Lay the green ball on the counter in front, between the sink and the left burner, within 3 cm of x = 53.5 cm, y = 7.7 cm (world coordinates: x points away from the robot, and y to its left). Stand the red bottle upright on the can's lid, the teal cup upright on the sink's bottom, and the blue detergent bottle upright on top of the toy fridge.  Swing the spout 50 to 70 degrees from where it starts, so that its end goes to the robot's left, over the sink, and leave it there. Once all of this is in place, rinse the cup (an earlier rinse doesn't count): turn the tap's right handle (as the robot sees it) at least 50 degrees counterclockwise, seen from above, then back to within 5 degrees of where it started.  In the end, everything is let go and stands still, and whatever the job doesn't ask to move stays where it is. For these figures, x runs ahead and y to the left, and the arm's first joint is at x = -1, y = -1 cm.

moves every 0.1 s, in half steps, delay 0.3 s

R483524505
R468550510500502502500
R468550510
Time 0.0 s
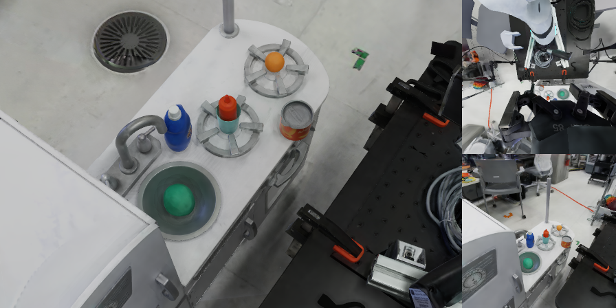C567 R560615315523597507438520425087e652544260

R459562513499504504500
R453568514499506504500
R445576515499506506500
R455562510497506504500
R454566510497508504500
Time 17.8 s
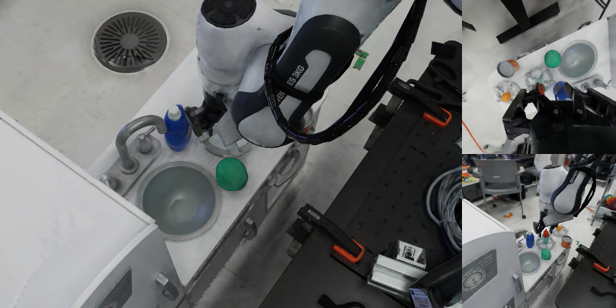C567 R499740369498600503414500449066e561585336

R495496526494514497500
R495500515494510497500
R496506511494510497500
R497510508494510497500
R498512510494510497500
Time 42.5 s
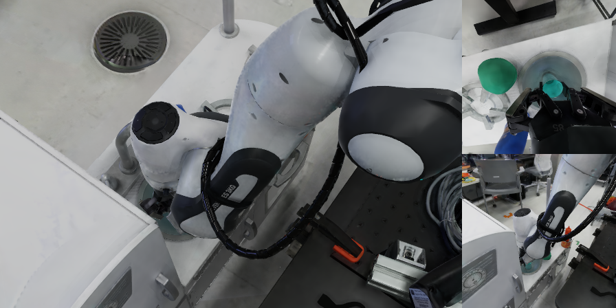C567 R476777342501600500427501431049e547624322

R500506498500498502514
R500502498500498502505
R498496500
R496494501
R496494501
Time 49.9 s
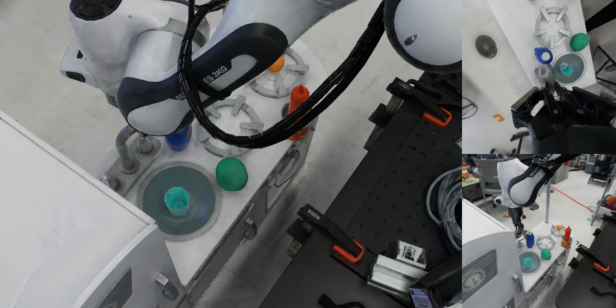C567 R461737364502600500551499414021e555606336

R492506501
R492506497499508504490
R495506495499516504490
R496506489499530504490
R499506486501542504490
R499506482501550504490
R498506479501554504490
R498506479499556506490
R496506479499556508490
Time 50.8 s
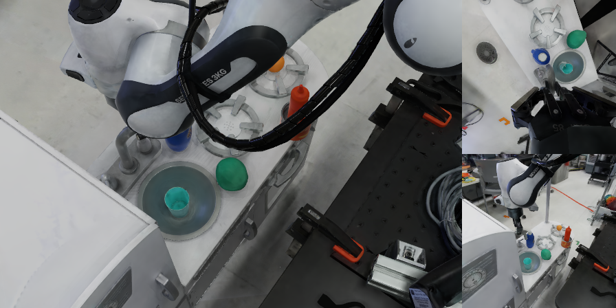C567 R461737363503600501537499407020e555605335

R494506479499556508490
R493506481501556508490
R491506480501556508490
R489506480501556508490
R489506482501556508490
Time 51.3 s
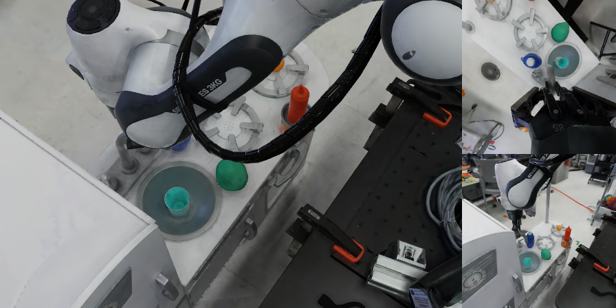C567 R462737360504600500509500400020e553603333

R487506483501556508490
R485506483501556508490
R484506485501556508490
R486506487501548508490
R485506491501538508490
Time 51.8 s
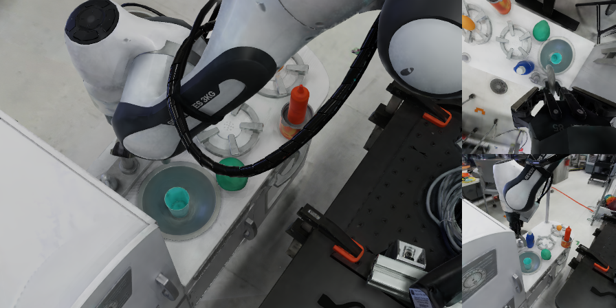C567 R462737355503600500472501404020e551601329

R488506498501526508490
R490506500499514506490
R491506503499508506524
R491506505499506506524
R491506505499504506524
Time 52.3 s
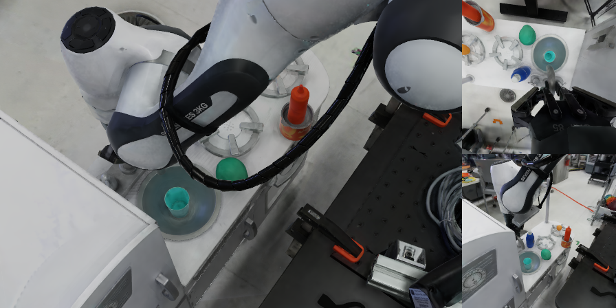C567 R461737353503600500452502412020e550601327

R502506500498504502515
R507504497496502499506
R507500497
R505498497
R504498499
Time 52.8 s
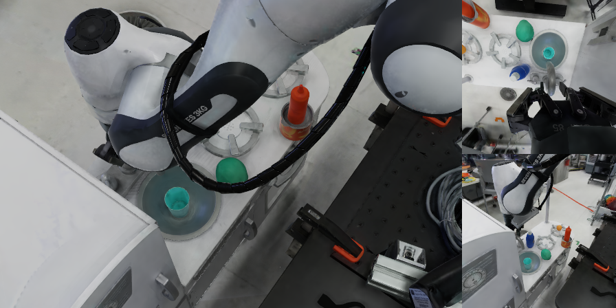C567 R459738354500600501451501413044e550601326

R504498499
R506498499
R506498499
R506498499
R506498499
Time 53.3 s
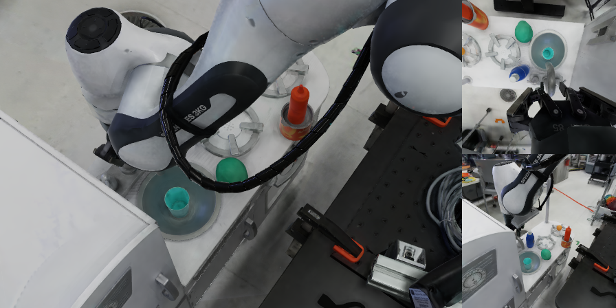C567 R459738354499600500450500413044e550601326

R504498499
R504496499
R502496500
R502496500
R502496500
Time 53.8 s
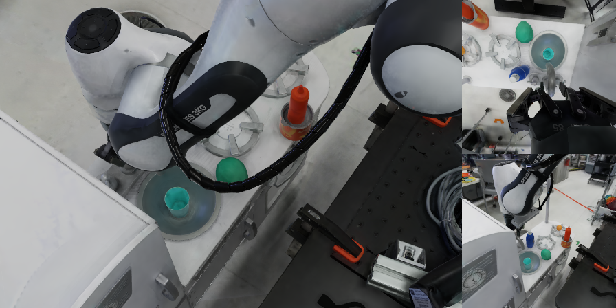C567 R460738354500600500451500413044e550601326

R500496500
R500496498
R500496498
R501496496
R501496496
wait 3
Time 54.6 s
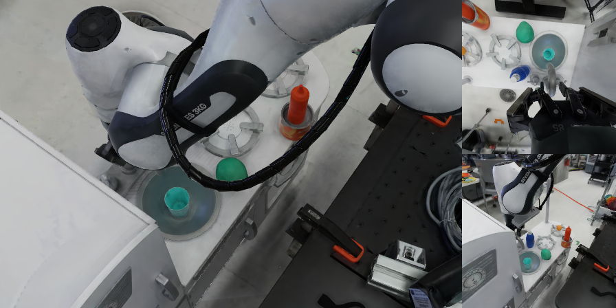C567 R460738354500600500451500413044e550601327

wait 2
R508464499500510500532
R514426502500518500532
R518426511502534500529
R525440521502546498519
R533468530502554498510
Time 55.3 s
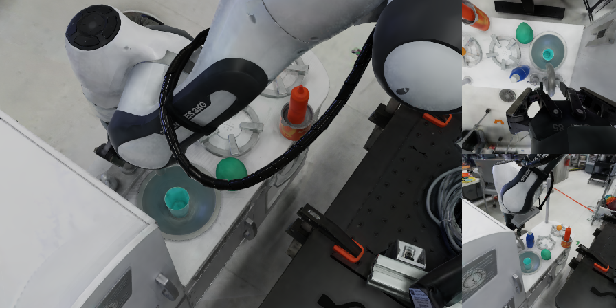C567 R460735354500600499449499414057e550599327

R536492537502556498500
R535504541502558498500
R529506544504558499500
R524504545504558501500
R520502546504558501500
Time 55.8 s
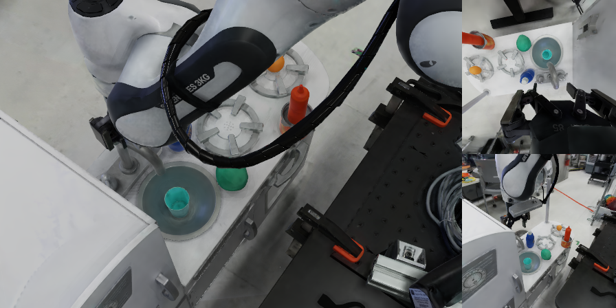C567 R464727358501600498428499430076e552591327

R519502544506560503500
R517504544506560503500
R515510541506560503500
R513514541506558503500
R513526541506558501500
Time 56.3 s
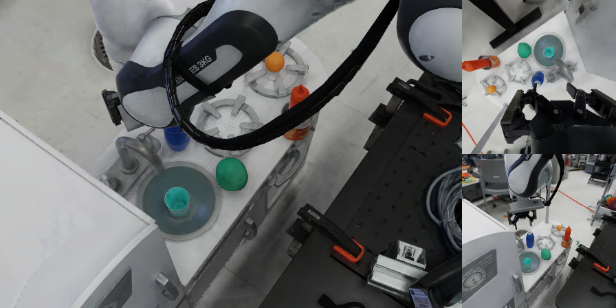C567 R469728365502600498409500459076e553591328

R509534538508554501500
R503534531508542501500
R495540526508534503500
R490542521508530503500
R488540520508528503500
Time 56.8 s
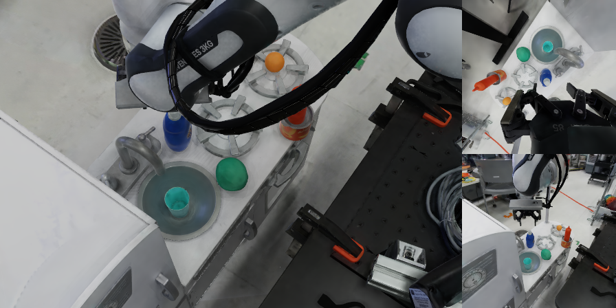C567 R474730372502600497400501492076e554591329

R486538522508524501500
R484534522508520501500
R480534523509520504500
R480534523509520504500
R480534523509518504500
